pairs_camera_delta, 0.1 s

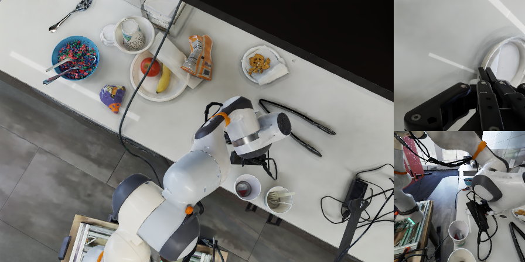R 76 40 1394, -52 18 84, -86 -9 -51, 4. Camera 1392, 1 -20 -98

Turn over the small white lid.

position x=+1 y=-1 z=-13 rotation rx=-0.4 ry=-0.1 rz=+0.4 grip=-4
